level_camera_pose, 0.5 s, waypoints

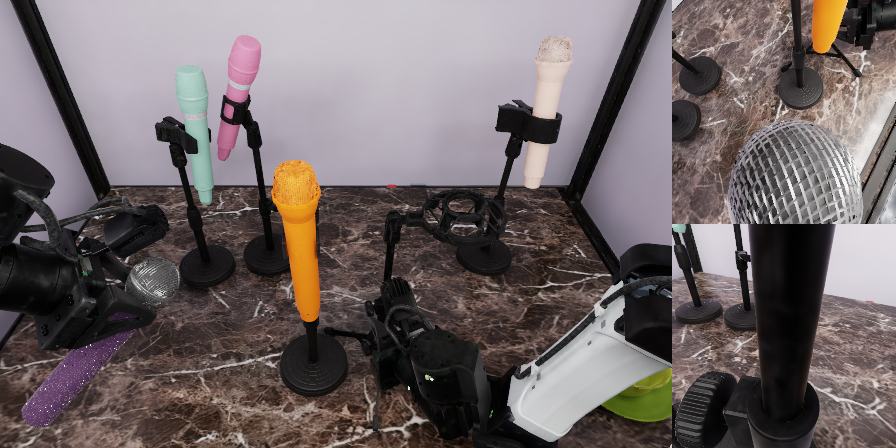R 60 545 425, -39 22 89, 91 -2 41, 17. L -217 372 318, 51 76 41, 52 10 -85, 40. Camera 648, -1 64 77, 100 1 0
R515636356461522589591498541017 L446593329551576541552510415040

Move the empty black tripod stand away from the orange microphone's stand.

R514627361462515591593503538000 L432615331531591528544512411000
